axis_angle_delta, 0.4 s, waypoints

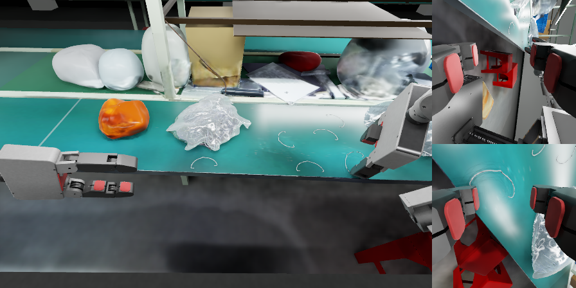R 586 -489 45, 38 -25 -89, 78 -42 46, 106. L 493 262 48, 19 -92 -33, 1 -33 94, 106. Base. Head 0 46. Camera 137 1 570, 69 0 -72, 1 -100 0

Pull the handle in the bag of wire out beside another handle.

right position: 0.3 0.9 -0.1; rotation: -0.01 0.04 -1.00 5.1; gripper: 10.6
left position: 0.0 0.0 0.0
base: 0.0 0.0 0.0
